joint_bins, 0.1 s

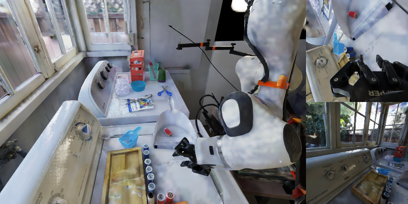R joints 32 8 28 -140 -61 125 45, 340 316 85, 54 -38 -75, -68 33 -66, 43. Camera 385 679 558, 12 -83 -54, -99 -15 0

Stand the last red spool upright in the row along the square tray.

127 128 128 125 127 127 115 126
